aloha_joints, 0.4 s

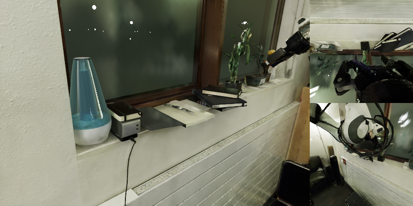R joints -100 30 80 -121 -35 167 2, 667 -234 154, 70 -1 -71, 2 100 0, 88. Camera 317 683 278, 72 -62 -31, -65 -76 0
[-1.738, 0.516, 1.404, -2.111, -0.605, 2.908, 0.036, 1.00]

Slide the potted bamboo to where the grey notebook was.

[-1.732, 0.519, 1.397, -2.110, -0.605, 2.911, 0.037, 1.00]
